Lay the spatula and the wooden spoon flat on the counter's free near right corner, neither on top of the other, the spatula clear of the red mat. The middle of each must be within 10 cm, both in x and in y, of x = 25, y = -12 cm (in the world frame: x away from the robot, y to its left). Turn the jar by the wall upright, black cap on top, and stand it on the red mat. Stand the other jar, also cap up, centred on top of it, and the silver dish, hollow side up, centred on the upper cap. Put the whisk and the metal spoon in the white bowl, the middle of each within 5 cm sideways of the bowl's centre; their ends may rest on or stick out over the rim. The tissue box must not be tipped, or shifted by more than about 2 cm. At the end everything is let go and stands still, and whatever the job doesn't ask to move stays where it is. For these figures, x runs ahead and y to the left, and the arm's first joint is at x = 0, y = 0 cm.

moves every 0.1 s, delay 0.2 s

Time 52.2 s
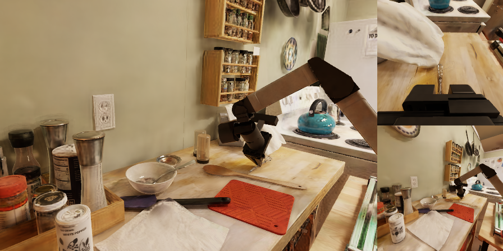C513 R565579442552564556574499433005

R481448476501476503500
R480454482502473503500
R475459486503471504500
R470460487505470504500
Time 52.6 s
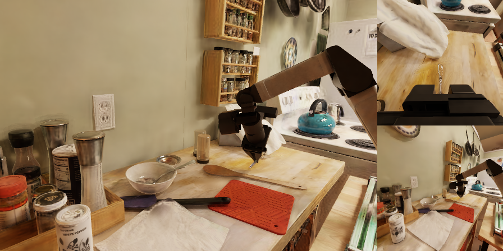C513 R559570431539568562585500447005

R468459488507469505500
R467458487508469504500
R467457488509470504500
R464456488510470504500
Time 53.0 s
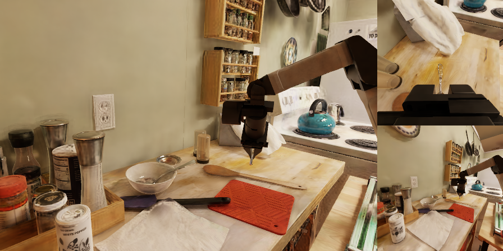C513 R553566427523570568594501467005

R463457487511470503500
R461458485511471503500
R459459484511471502500
R456461483510472502500
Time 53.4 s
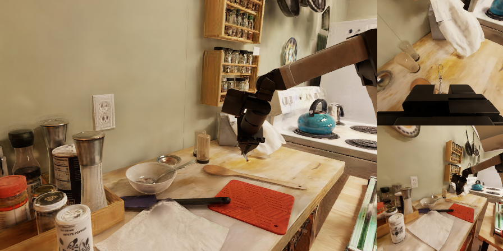C513 R542560421498568574600504499005

R453462482509473503500
R460464486507479504500
R456466486506480505500
R452472486505480504500
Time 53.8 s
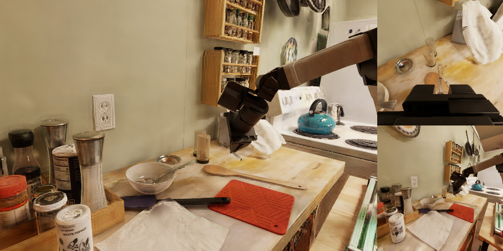C513 R532557416480565574597502524005

R452478484504480502500
R449483481504480501500
R450484479504479501500
R450483480504480502500
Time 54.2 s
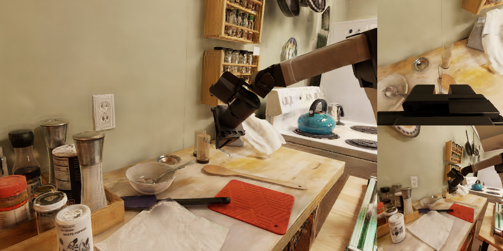C513 R521553414467563571592504539005

R449481479505479503500
R448480479506479504500
R450480479506480504500
R450481478507479505500
